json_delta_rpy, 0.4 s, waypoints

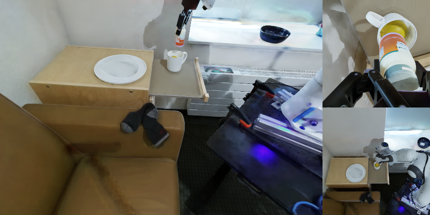R 619 -22 171, 17 10 -98, -39 92 3, 49. Camera 101 633 468, 47 -51 -72, -69 -72 6

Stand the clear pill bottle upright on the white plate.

{"arm": {"position": {"x": 59.0, "y": 158.9, "z": -7.9}, "rotation": {"roll": -1.2, "pitch": -1.1, "yaw": -2.0}, "grip": 0.10}}
